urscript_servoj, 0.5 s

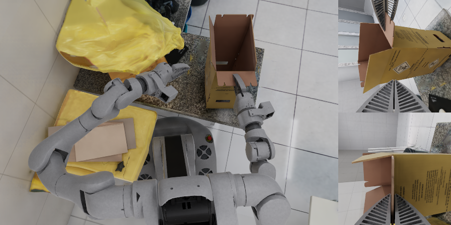R joints -133 -7 15 -159 109 1 -36, 457 -267 411, 97 4 -25, -25 3 -97, 4. L joints 52 56 36 -141 22 11 -52, 499 -70 453, 50 -72 -49, -28 40 -87, 0. Camera -46 30 1442, 34 -1 -94, -9 -100 -2
servoj([-2.3130, -0.1299, 0.2540, -2.7760, 1.9017, 0.0122, -0.6285]) # right
rq_move(246) # right
servoj([0.9067, 0.9721, 0.6303, -2.4553, 0.3890, 0.1834, -0.9047]) # left
rq_move(255) # left

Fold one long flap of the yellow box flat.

rq_move(255) # right
servoj([0.7583, 0.6892, 0.8166, -2.2351, 0.5551, 0.1838, -0.9556]) # left
